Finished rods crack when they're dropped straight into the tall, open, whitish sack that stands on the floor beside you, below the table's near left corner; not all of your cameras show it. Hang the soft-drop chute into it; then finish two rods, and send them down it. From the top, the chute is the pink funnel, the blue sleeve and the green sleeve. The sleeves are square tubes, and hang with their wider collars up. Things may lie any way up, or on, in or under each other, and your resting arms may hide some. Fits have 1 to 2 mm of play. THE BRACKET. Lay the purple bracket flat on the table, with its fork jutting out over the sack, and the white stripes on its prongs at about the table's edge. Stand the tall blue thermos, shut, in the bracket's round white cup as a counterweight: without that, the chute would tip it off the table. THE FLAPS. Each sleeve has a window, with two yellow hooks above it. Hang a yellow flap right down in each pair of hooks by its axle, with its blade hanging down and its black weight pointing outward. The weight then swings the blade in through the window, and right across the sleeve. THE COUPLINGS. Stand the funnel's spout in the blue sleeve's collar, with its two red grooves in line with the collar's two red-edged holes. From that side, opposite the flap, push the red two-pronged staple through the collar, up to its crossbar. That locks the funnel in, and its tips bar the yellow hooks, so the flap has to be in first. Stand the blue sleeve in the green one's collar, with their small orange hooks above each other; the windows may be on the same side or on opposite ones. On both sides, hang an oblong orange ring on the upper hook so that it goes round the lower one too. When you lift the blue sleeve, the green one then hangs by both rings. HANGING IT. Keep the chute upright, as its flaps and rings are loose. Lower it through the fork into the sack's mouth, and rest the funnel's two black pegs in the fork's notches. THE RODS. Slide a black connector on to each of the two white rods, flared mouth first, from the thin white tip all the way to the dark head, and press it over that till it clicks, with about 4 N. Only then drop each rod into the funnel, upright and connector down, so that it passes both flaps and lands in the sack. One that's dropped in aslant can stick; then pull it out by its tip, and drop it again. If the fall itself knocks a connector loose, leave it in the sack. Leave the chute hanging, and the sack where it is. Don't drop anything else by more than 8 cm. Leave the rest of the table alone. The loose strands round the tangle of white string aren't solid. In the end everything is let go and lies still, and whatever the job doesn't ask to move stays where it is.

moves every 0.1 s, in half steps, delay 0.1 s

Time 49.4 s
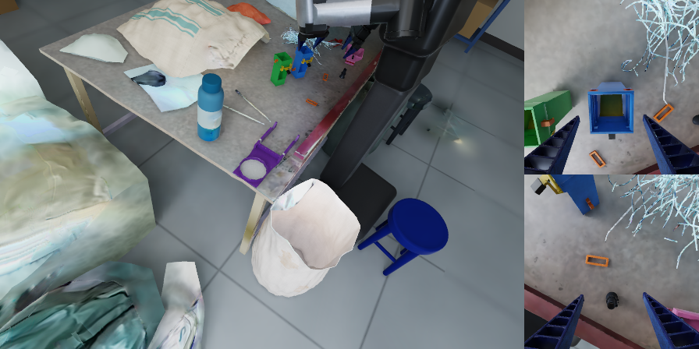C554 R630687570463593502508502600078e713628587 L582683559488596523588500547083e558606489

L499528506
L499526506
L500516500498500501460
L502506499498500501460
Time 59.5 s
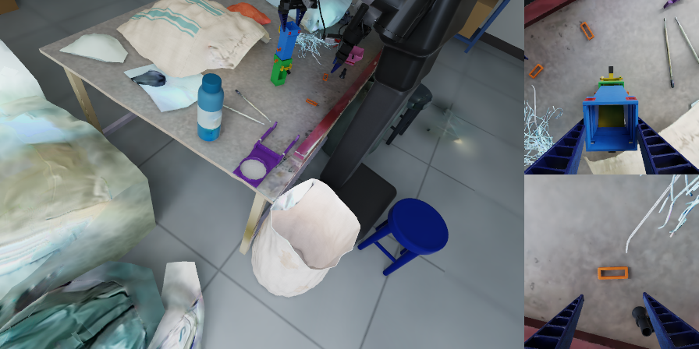C554 R622702561478597507527499596078e686628592 L556654539512597478414499448059e553569489

L502522496
L502522493
L504518495
L504518495
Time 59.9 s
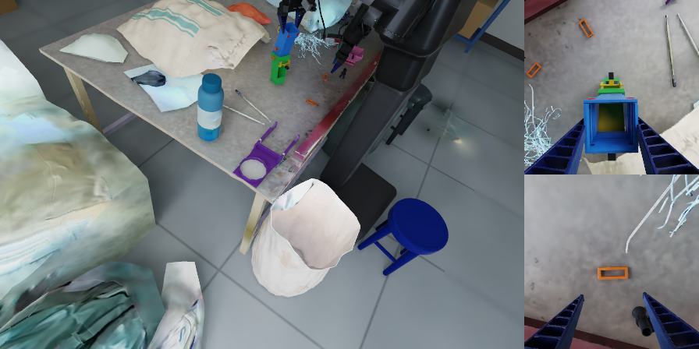C554 R622702561478597507527499596078e686628592 L556656540512597479414499448059e553570489

L502518493
L502518493
L502516493
L502516493
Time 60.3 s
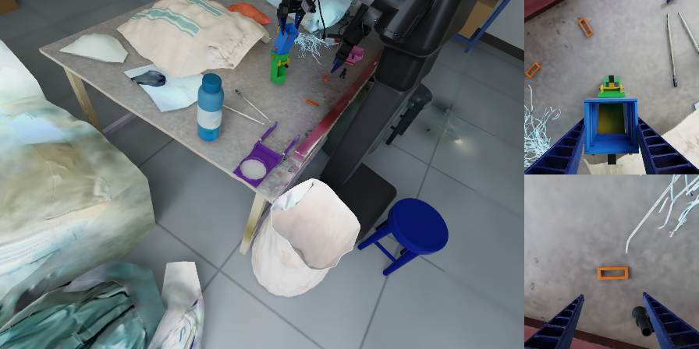C554 R622702561478597507527499596078e686628592 L555657540512597479414499448059e553571489

L502516493
L504510495
L504508495
L502508493
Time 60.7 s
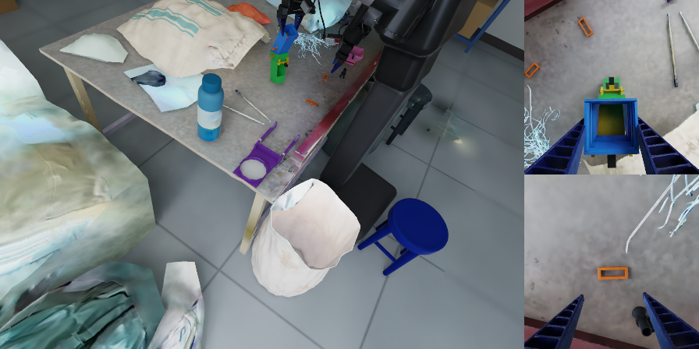C554 R622702561478597507527499596078e686628592 L555658540512597479414499448059e553571489

L502508493
L502508493
L504508495
L504508495
L502508493
L502508493
L504508495
L504508495
L506504491
L509498486
L510496483500500500490
L509494486
L508494487
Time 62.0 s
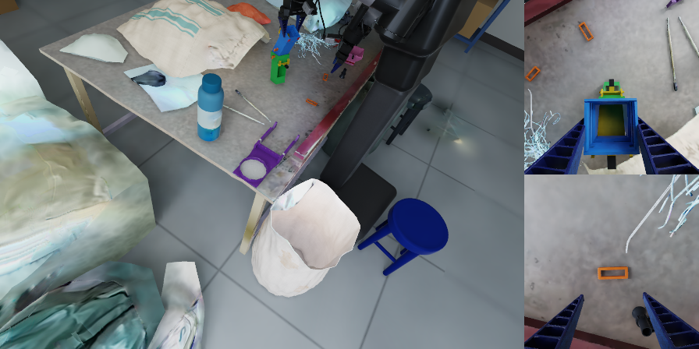C554 R622702561478597507527499596078e686628592 L557658537512597478414499448059e552571487

L508494487
L507496490
L504496492
L502496493
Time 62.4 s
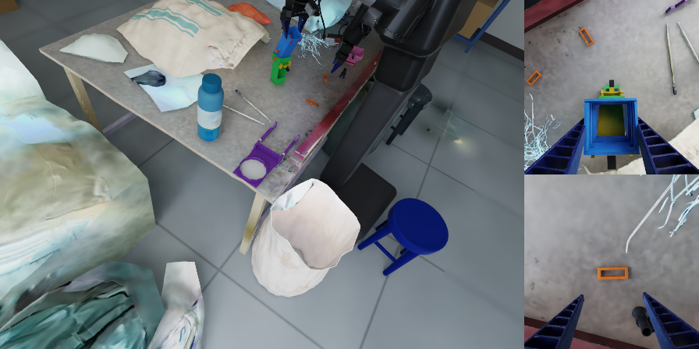C554 R622702561478597507527499596078e686628592 L559657534512597478414499448059e551570484

L504496495
L505496494
L504496492
L502498496
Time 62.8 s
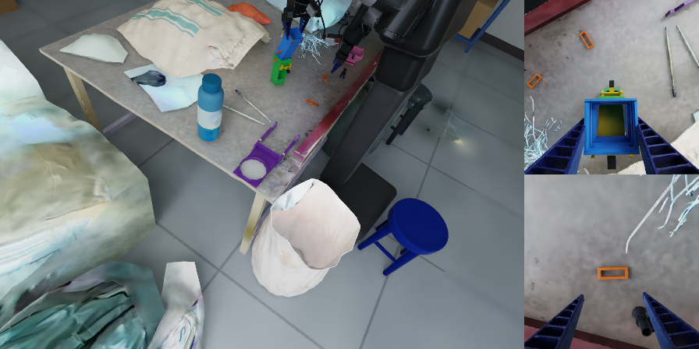C554 R622702561478597507527499596078e686628592 L560657532512597478414499448059e551569483

hold
L498498504
L497498502
L498498501
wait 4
L498486501
L501474502
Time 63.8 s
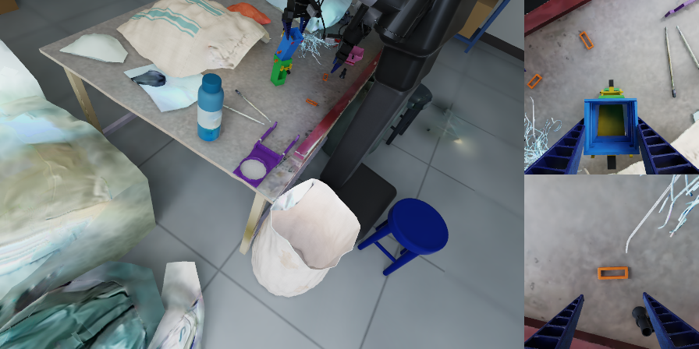C554 R622702561478597507527499596078e686628592 L560657532512597478414499448059e551568482

L501470502
L502472499
L483470478496506498490
L467470457493510498490
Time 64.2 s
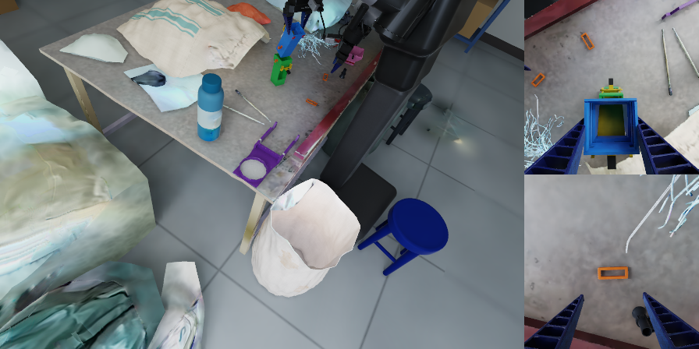C554 R622702561478597507527499596078e686628592 L559651531512597478414499449059e551566481

L475482471494504499490
L477500470493506498490
L465512454491510494490
L454516439489508496490
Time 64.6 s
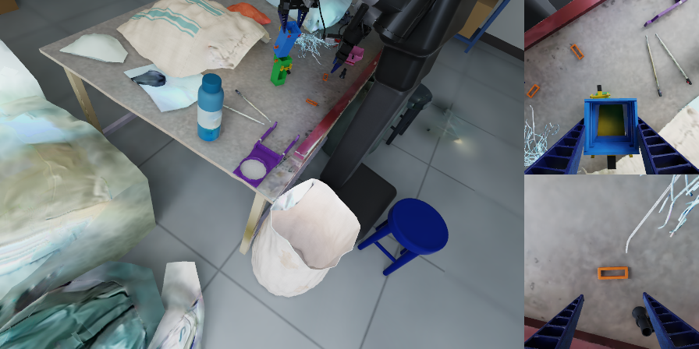C554 R622702561478597507527499596078e686628592 L553648524512596473410498455059e550565478

L473512461490504497490
L482528466490508497490
L480546460489516496490
L477556453486516495490
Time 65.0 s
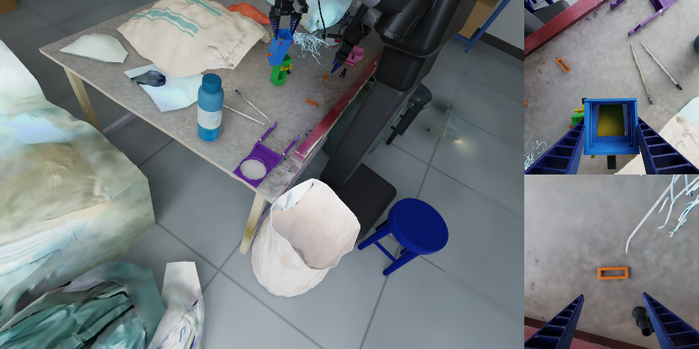C554 R622702561478597507527499596078e686628592 L546653515511593466407498462059e549567475

L488534474492508496490
L494540479492508496490e502512516
L493558478489516496490e502522526
L494564472486518495490
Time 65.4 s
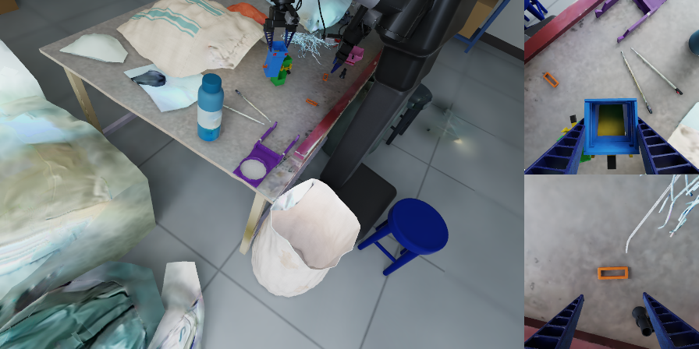C554 R622702561478597507527499596078e686628592 L543662510510591459404498472059e549571477

L497546480490512497490
L500540490493508498490
L500540497493510498490
L502538496492508496490
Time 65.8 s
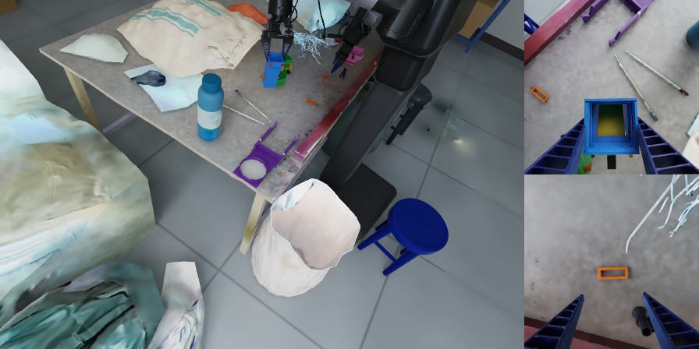C554 R622702561478597507527499596078e686628592 L542672507507588452402498481059e550577482

L503530498493506498490
L502524496494506499490
L502520496496506498490
L502518496
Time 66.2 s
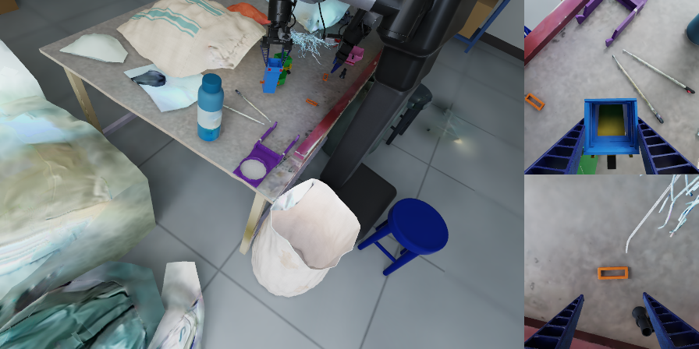C554 R622702561478597507527499596078e686628592 L543677507506586449401499486059e551581486

L503516498497502500490e501522502
L503514498e502522503
L506512498498502497490
L502512499
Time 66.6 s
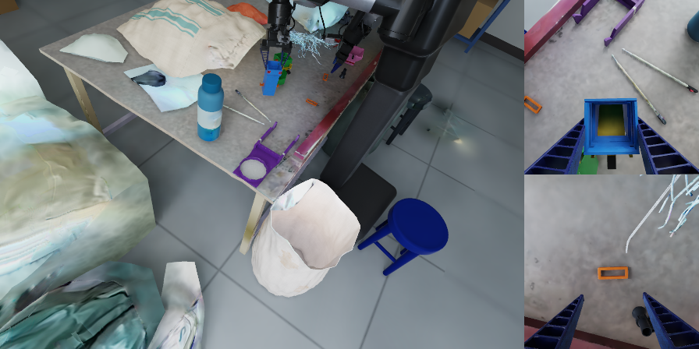C554 R622702561478597507527499596078e686628592 L543680507505585448401499488059e551584487

L502510499496502498490
L502506496
L502504496
L501502494
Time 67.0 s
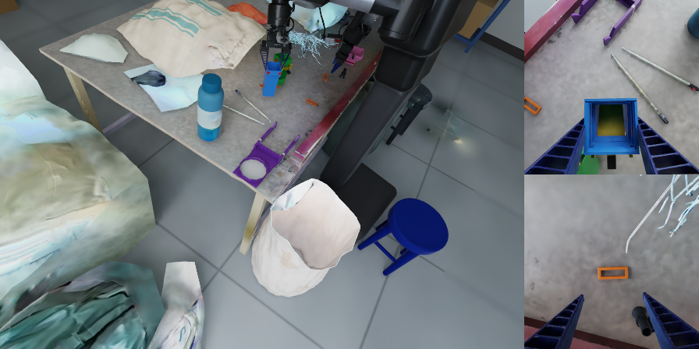C554 R622702561478597507527499596078e686628592 L543681507505585447401499489059e552586488

L504502495
L504502495
L502502496
hold
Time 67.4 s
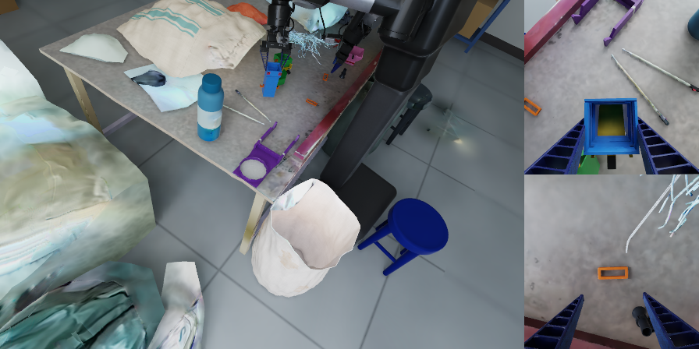C554 R622702561478597507527499596078e686628592 L543681507505584446401500489059e552586488

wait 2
L502512499
L502524499
L502530499
L502530499
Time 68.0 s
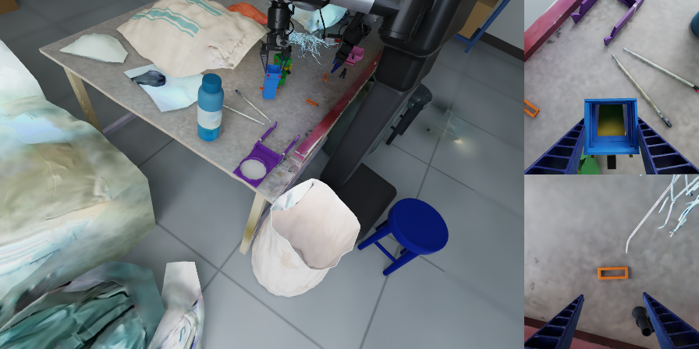C554 R622702561478597507527499596078e686628592 L543685506506584446401500489059e552588489

L500518500500500500516
L498504501500500500516
L498500501501500502514
hold
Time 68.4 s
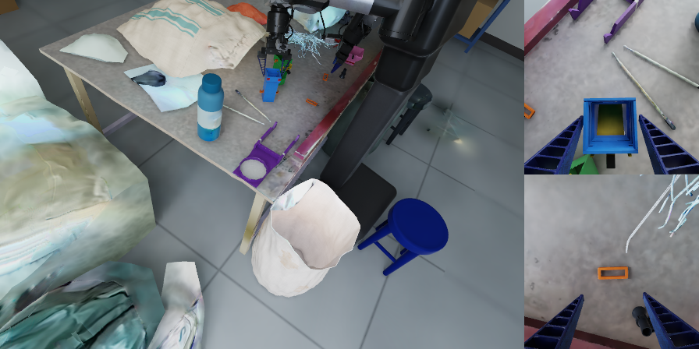C554 R622702561478597507527499596078e686628592 L543687506505584446401500489073e553590489

hold
hold
hold
L497484510
L496472518
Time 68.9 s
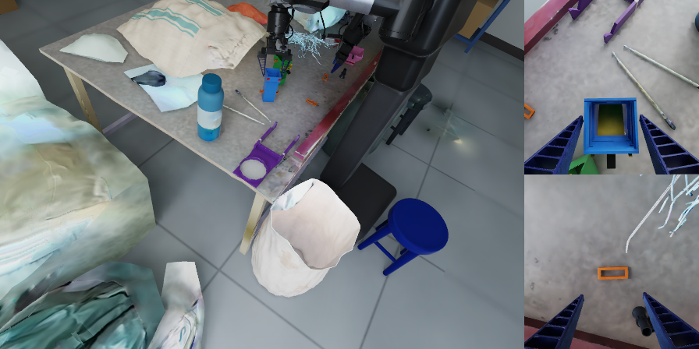C554 R622702561478597507527499596078e686628592 L543687506505584446401499489074e553589489

L499456531
L499446538
L499466526
L502490509
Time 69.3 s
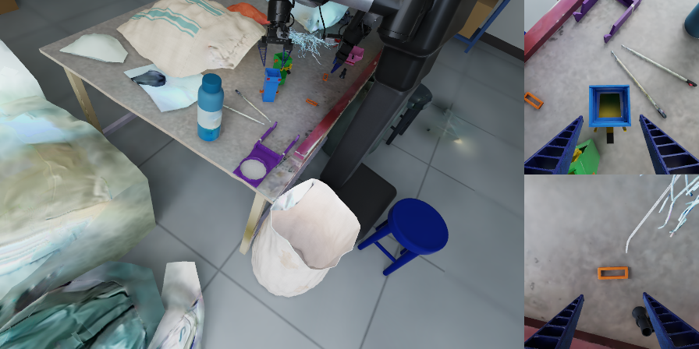C554 R622702561478597507527499596078e686628592 L542679512505584446401499489074e553586492

hold
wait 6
L510494503509514496500
L518488504518526494500
L522488503523534497500
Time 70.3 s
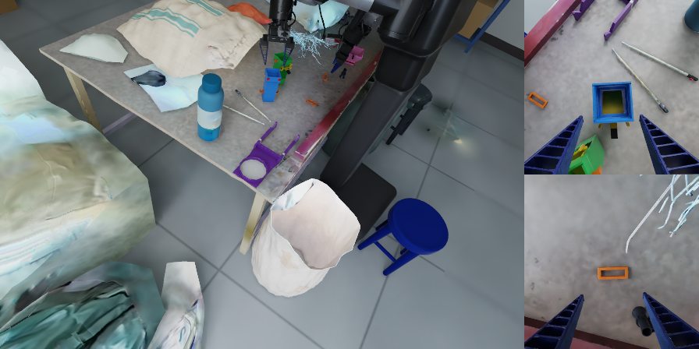C554 R622702561478597507527499596078e686628592 L544677512503586450400501495074e552584489

L528492501523536500500
L530492497518536501500
L530494497518536504500
L528498497516536505500
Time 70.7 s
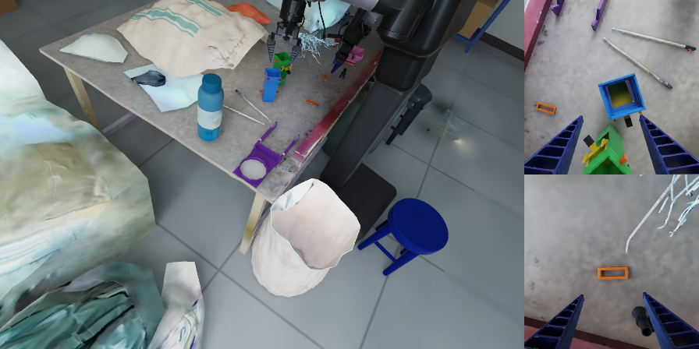C554 R622702561478597507527499596078e686628592 L549676512492593464402499521074e549577478

L527500492514536505500
L524502492512536506500
L523504490513536508500
L520508490512536509500
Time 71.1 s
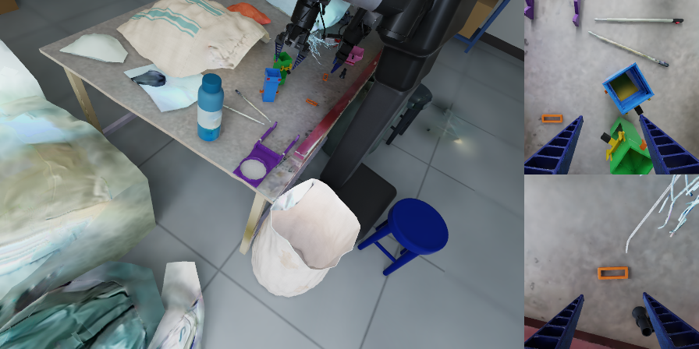C554 R622702561478597507527499596078e686628592 L554676511479595478411491545074e548574471

L519510488510536507500
L518512487509538506500e497516462
L515512486508538507500e497520460
L513514488508536507500
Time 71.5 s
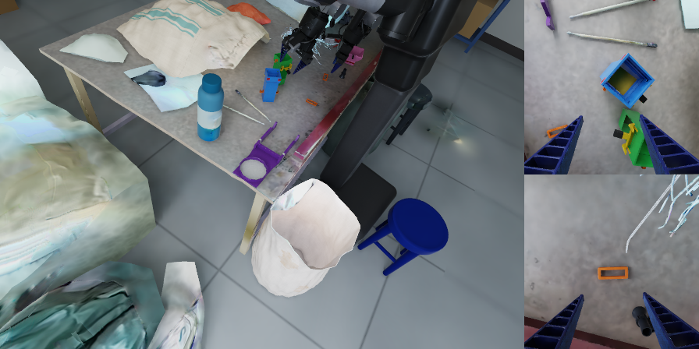C554 R622702561478597507527499596078e686628592 L556677510469595494428480567074e547574464

L512514489508536507500
L510516487508536507500
L510516487506536508500e504524452
L509516486506534508500e506530448
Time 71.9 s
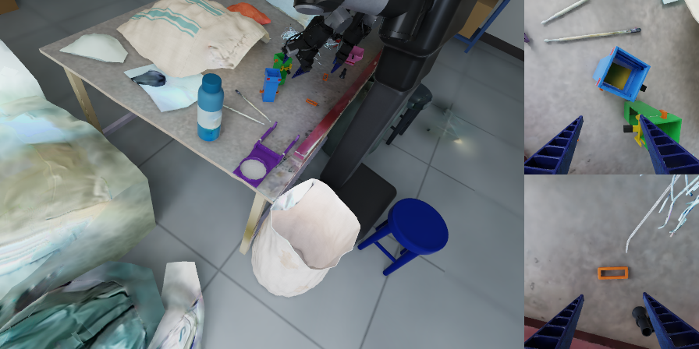C554 R622702561478597507527499596078e686628592 L557679509462592510451471582074e547577457

L508516487507534510500
L506516488507534510500
L508516484506534511500
L505516486507534512500e515522444
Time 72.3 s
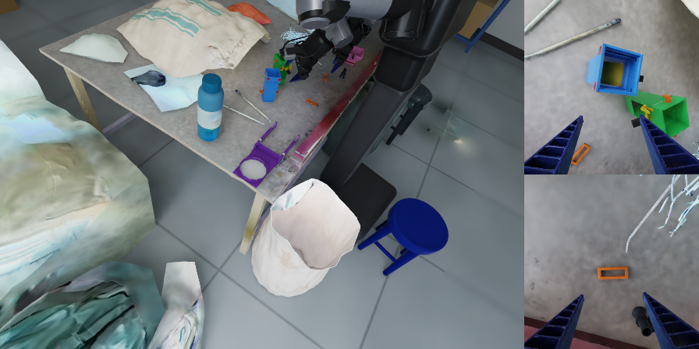C554 R622702561478597507527499596078e686628592 L558682508459588526477462590074e549581447

L506518485507534512500e520522440
L504518485505532514500
L501518484504532515500
L499518486505532516500
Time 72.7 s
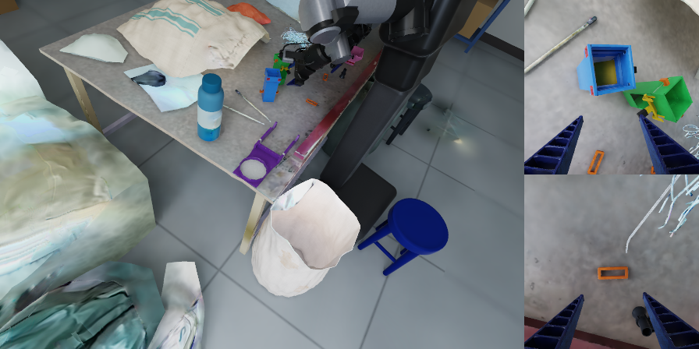C554 R622702561478597507527499596078e686628592 L558684507459581542505456590074e552584437

L498520484506532518500e522514453
L500520483506532518500e524516452
L497518482506528518500
L496518485506530521500
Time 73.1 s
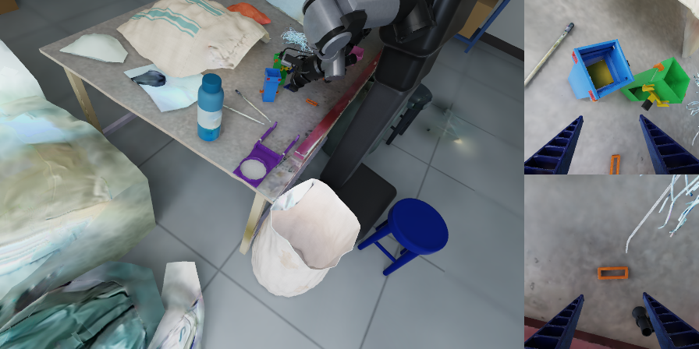C554 R622702561478597507527499596078e686628592 L558687506460572557533453582074e556586430

L497520482506530521500
L497522482506528521500
L498520484507528522500e516522478
L498520484507528522500e519524478
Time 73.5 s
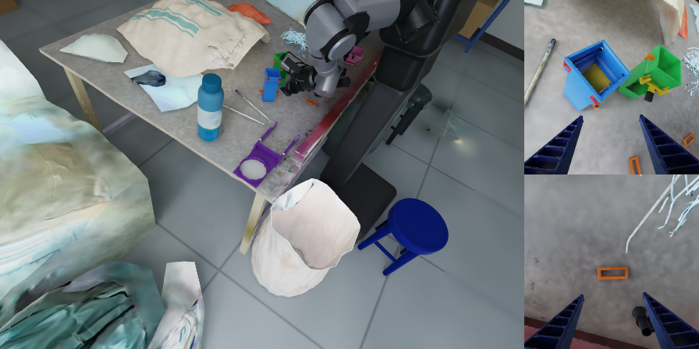C554 R622702561478597507527499596078e686628592 L557689505463561570558456569074e558589427

L494520482507526525500
L494520485508526527500
L492520483509526526500
L490520480508526527500
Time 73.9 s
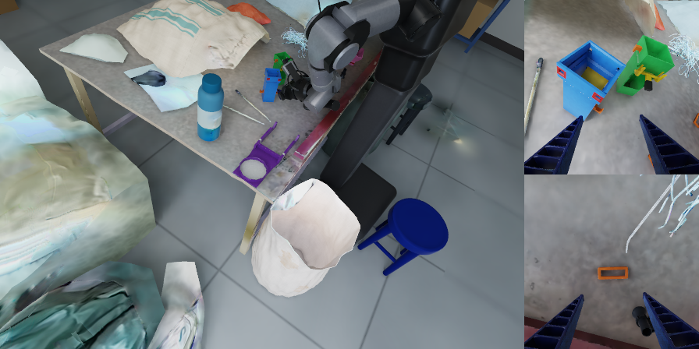C554 R622702561478597507527499596078e686628592 L556692503469549582578464551074e560594424

L487518480508524527500
L486516481508524527500
L481516479508526527500
L476512478507524525500
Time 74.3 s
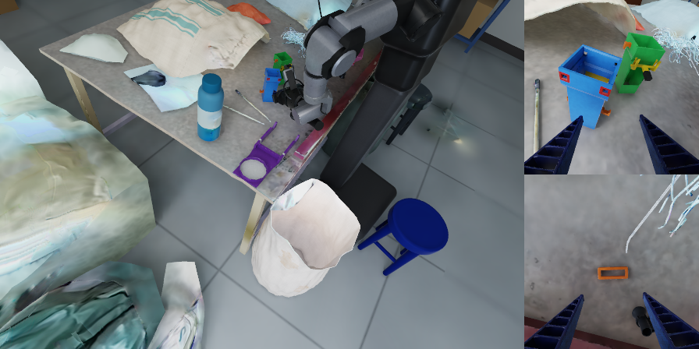C554 R622702561478597507527499596078e686628592 L554694500477536590592477533074e562600425

L473506478505520524500e510522500
L478502484503516518500e510516497
L479502489501510514500
L484498495502508513500
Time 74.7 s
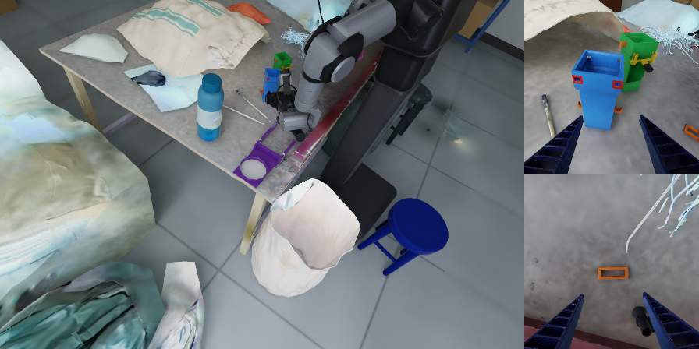C554 R622702561478597507527499596078e686628592 L549695497484530594598490519074e563605426

L489498498503508510500
L489498498500508507500
L489498498500506507500
L490498497502506506500
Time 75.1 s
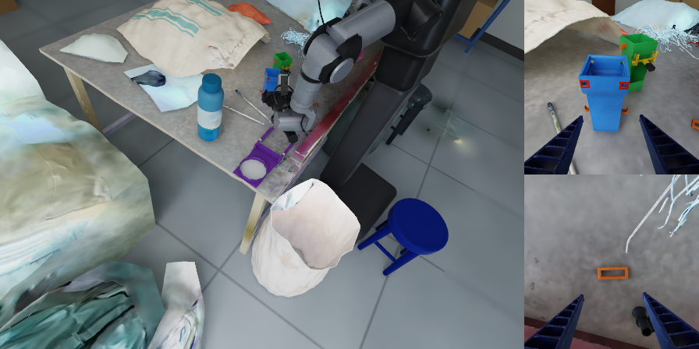C554 R622702561478597507527499596078e686628592 L546694497487527595599496514074e563606427

L493500498502506506500
L492500499500506507500
hold
hold
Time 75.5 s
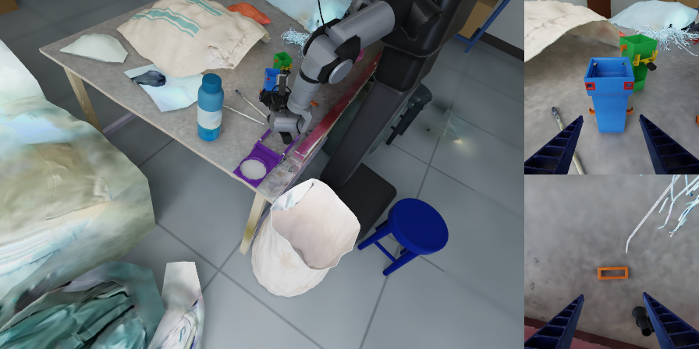C554 R622702561478597507527499596078e686628592 L545693496490526596599500511074e563607428

hold
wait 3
R494530502 L499508528
R488560504 L495516556
R494562502 L493514560
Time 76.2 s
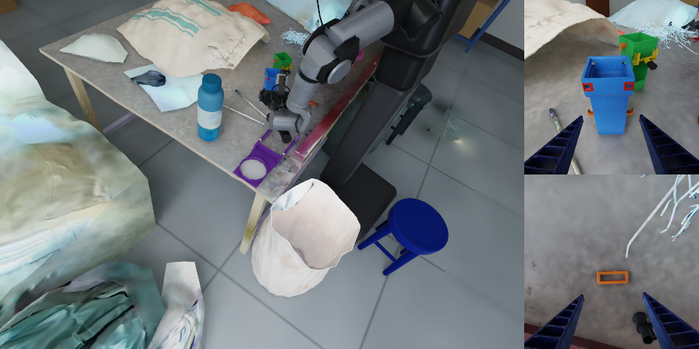C554 R620706561477597507527499596078e685629591 L545695500490526596600501510074e563608429

R494544502 L493510540
R494534502 L492508526
R497524500 L493506523
R502514499 L494504525
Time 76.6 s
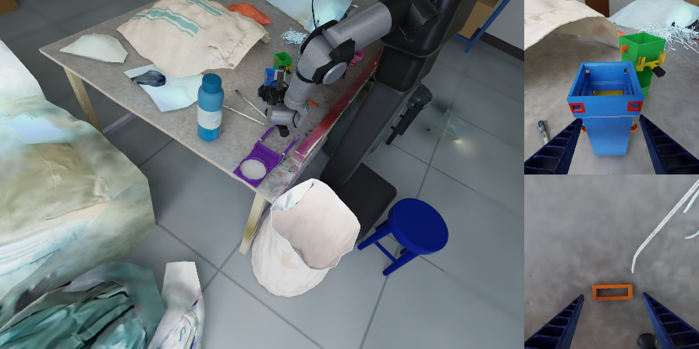C554 R618714562478597507527499596078e685631589 L544697508490526596600501510074e562611433

R500510497 L495502514
R500510497 L496500505
R500508497500498500460 L497502500500498500460
R500504497500498500460 L497500500500498500460
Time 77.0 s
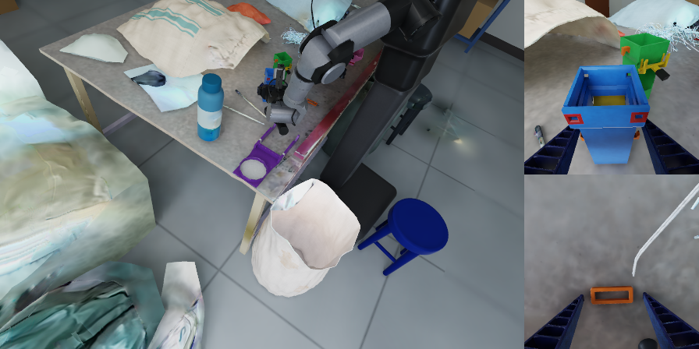C554 R618716563478597507527499596071e685631588 L543698510490526596600501510067e562612434

R501502494500500500460 L499500498500500500460
R502502496500500500460 L499500498500500500460
R502502496500500500460 L499500498500500500460
R503502498500500500460 L500500500500500500460
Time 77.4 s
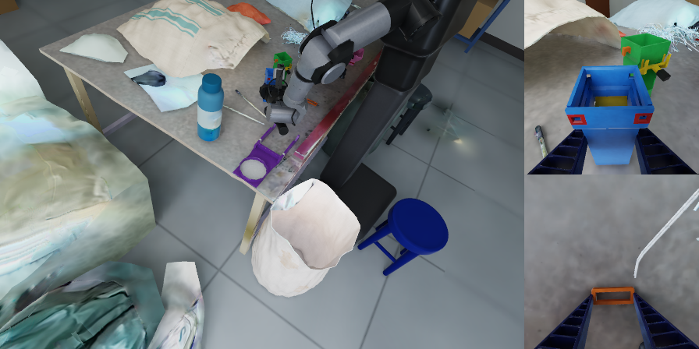C554 R618716562477597508527499596053e685632588 L543698511490526596599500510051e562612434

R503490498 L500488500
R503478498 L499476498
R497468502 L498470501
R492466506 L499468506
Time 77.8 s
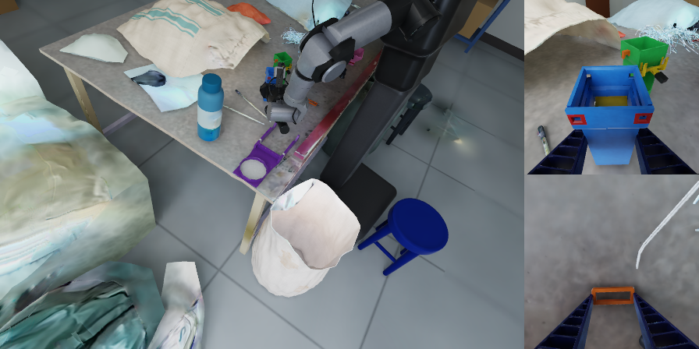C554 R619714561478597507526499596053e685631588 L543695510490526596599500510051e561609433

R494478505 L499480506
R494490505 L498492504
R495496504 L498496504
R495496504 L498496504
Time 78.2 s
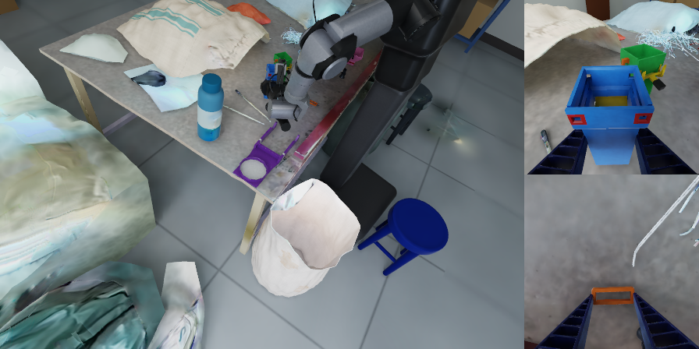C554 R619711561478597507526499596053e685630589 L543692510490526596599500510051e560606432

R496496505 L498496504
R495496504 L498498504
R495498504
R497498502
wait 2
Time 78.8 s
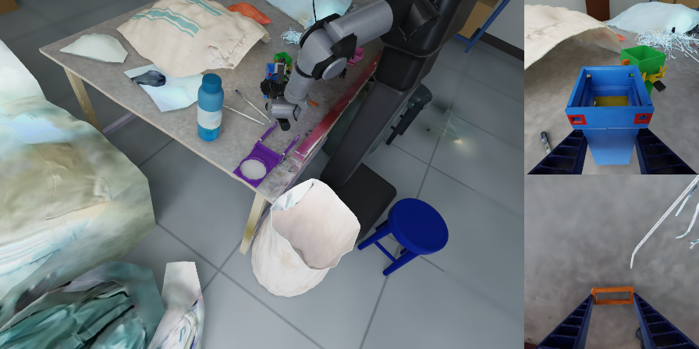C554 R619711562478597507527499596053e685630590 L543692510490526596599501510051e560605431

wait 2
R493492498494504505490 L498472511500490500490
R486484495486508511490 L497444522500480500490
R486482495482510513490 L503430528502480499490
R492490496490508507490 L508458517503488498490
